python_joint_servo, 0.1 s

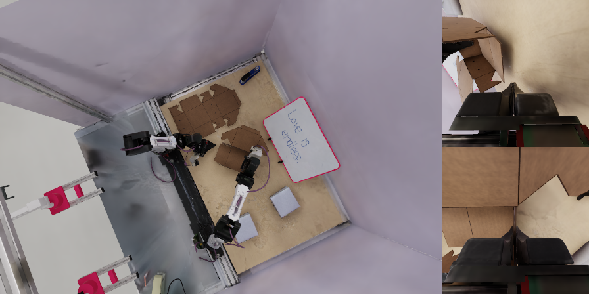R joints 37 120 90 -24 -2 -4, 399 7 58, 43 38 -82, 66 -75 0, 3. L joints -16 67 9 15 24 107, 257 185 30, 51 -58 -63, -49 41 -77, 0. Camera 236 43 1490, 4 8 -100, 89 -45 0
right.servo_j([0.652, 2.097, 1.564, -0.417, -0.037, -0.070])
right.gripper.move(0.003)
left.servo_j([-0.283, 1.173, 0.150, 0.264, 0.423, 1.862])
left.gripper.move(0.000)

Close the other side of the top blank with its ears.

right.gripper.move(0.000)
left.servo_j([-0.326, 1.391, 0.170, 0.491, 0.403, 1.830])
